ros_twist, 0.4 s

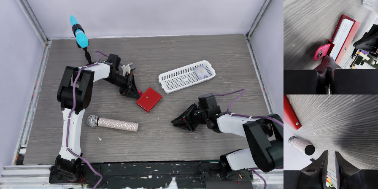R 214 -120 24, 35 59 -73, -54 -51 -67, 11. L 354 46 18, -13 -80 -59, -1 -59 80, 0. Camera -166 14 960, 49 2 -87, -1 -100 -2

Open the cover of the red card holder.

right_twist: {linear: {x: 0.000, y: 0.000, z: 0.000}, angular: {x: 0.00, y: 0.00, z: 0.00}}
right_gripper: {position: 0.012}
left_twist: {linear: {x: -0.030, y: -0.050, z: 0.032}, angular: {x: -0.07, y: 0.01, z: 0.01}}
left_gripper: {position: 0.000}
